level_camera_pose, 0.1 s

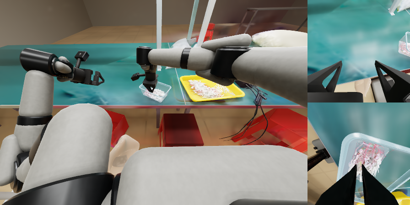R -22 384 462, 1 100 0, 23 0 97, 12. L -323 292 453, 14 70 70, 98 0 -20, 89. Base. Camera 424, -1 72 69, 100 2 0
R495596366501600500523500597012 L419573363514570570598500480089 B500500500

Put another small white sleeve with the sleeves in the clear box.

R494591365500600500522500597017
